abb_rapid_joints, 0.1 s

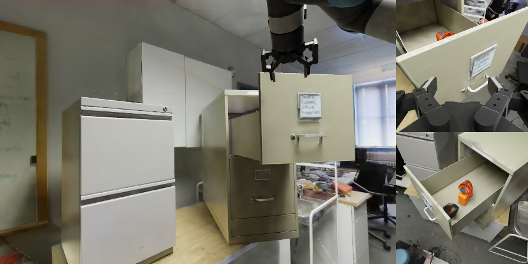R joints -179 -118 76 -80 -138 50, 267 -44 716, 37 -74 -57, -90 -44 0, 77. Camera -27 518 539, 80 -59 3, -59 -80 -2
MoveAbsJ [-179.2,-118.0,76.5,-80.2,-137.7,50.2], vmax, fine, tool0;
g_MoveTo 76.6;

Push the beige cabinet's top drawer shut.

MoveAbsJ [-181.9,-116.8,76.7,-84.0,-136.2,47.0], vmax, fine, tool0;
g_MoveTo 35.4;
